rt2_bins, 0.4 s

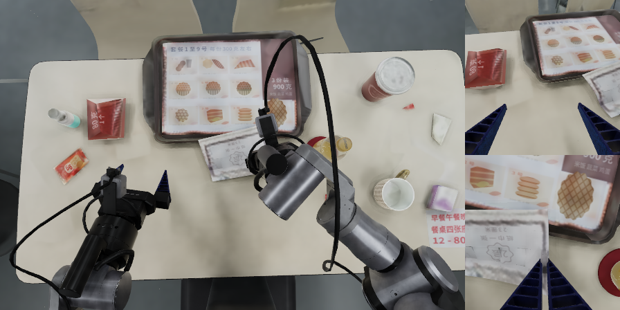R 385 -85 50, 33 9 -94, 27 -96 0, 9. L 335 214 106, 79 -13 -60, -13 -99 5, 103. Camera 299 2 860, 10 0 -100, 0 -100 0

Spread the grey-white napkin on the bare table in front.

0 78 133 127 127 127 114 255 128 128 128 128 128 128 0
